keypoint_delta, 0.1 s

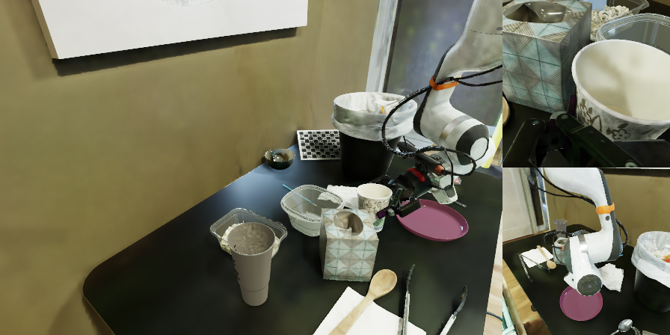R 303 488 653, -89 41 -19, -20 0 98, 80. Camera 581, -2 47 88, 100 5 0

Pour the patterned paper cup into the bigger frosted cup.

R499480499499500506502500497
